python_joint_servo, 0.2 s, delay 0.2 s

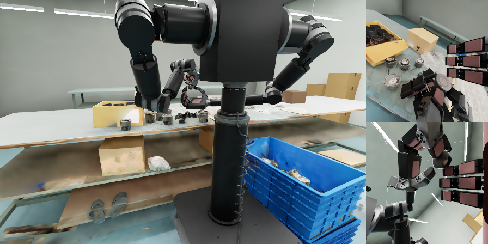R joints 135 -89 -151 -54 40 -2 155, 522 20 271, 82 6 57, -4 100 -5, 42, tips -23 92 161, -29 142 170, -37 155 138, -33 174 111. L joints 52 103 122 93 158 43 47, 527 23 292, 6 -59 -81, -99 9 -14, 60, tips -22 -98 158, -20 -158 170, -28 -181 147, -27 -200 119. Camera -733 517 389, 91 -32 -28, -33 -94 0
right.servo_j([2.354, -1.553, -2.640, -0.950, 0.692, -0.039, 2.703])
right.gripper.move(0.042)
right.move_thumb(-0.023, 0.092, 0.161)
right.move_index(-0.029, 0.142, 0.170)
right.move_middle(-0.037, 0.155, 0.138)
right.move_ring(-0.033, 0.174, 0.111)
left.servo_j([0.913, 1.795, 2.135, 1.618, 2.754, 0.748, 0.824])
left.gripper.move(0.060)
left.move_thumb(-0.022, -0.098, 0.158)
left.move_index(-0.020, -0.158, 0.170)
left.move_middle(-0.028, -0.181, 0.147)
left.move_ring(-0.027, -0.200, 0.119)

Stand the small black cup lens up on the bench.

left.servo_j([0.838, 1.849, 2.074, 1.571, 2.767, 0.903, 0.754])
left.gripper.move(0.065)
left.move_thumb(-0.022, -0.098, 0.159)
left.move_index(-0.016, -0.165, 0.176)
left.move_middle(-0.023, -0.188, 0.152)
left.move_ring(-0.022, -0.207, 0.124)
